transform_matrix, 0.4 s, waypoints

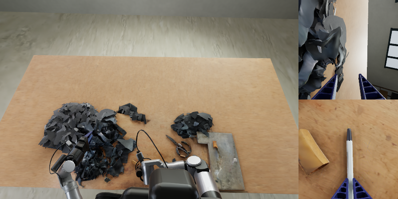R 254 96 13, 30 17 -94, 49 -87 0, 8. L 416 466 185, 90 -16 -41, 40 -7 91, 33. Camera 64 44 1333, 49 3 -87, 5 -100 0
right matrix: 0.822 0.486 0.298 0.254 0.456 -0.874 0.168 0.096 0.342 -0.002 -0.940 0.013; gripper: 0.008
left matrix: 0.174 0.401 0.899 0.416 0.985 -0.074 -0.158 0.466 0.004 0.913 -0.408 0.185; gripper: 0.033

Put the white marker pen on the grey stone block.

right matrix: 0.821 0.486 0.298 0.254 0.456 -0.874 0.169 0.097 0.343 -0.003 -0.939 0.029; gripper: 0.000
left matrix: 0.175 0.401 0.899 0.416 0.985 -0.076 -0.158 0.466 0.005 0.913 -0.408 0.185; gripper: 0.034
